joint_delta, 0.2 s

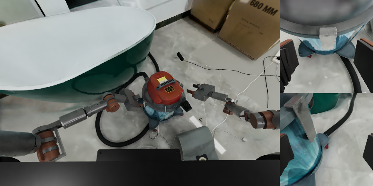R joints -71 68 97 -12 114 57 -128, 704 -413 315, 62 60 -50, 66 -75 -9, 72. L joints -101 -97 136 -68 -12 39 12, 568 -5 367, 28 -60 -75, -91 -42 0, 56. Torso joints 268. Base. Camera 155 1 1194, 50 -1 -86, -1 -100 1

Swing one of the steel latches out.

R515501510529492513488500 L489506521497502499469501 T489
